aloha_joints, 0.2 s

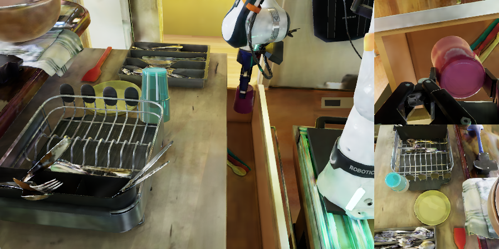R joints -31 12 -22 -146 16 157 -60, 255 -371 -2, 1 1 -100, 14 99 1, 57. Camera 339 601 636, 9 -77 -63, -99 -11 0
[-0.547, 0.207, -0.386, -2.553, 0.275, 2.741, -1.048, 0.68]

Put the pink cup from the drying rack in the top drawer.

[-0.667, 0.472, -0.228, -2.439, 0.473, 2.886, -1.194, 0.20]
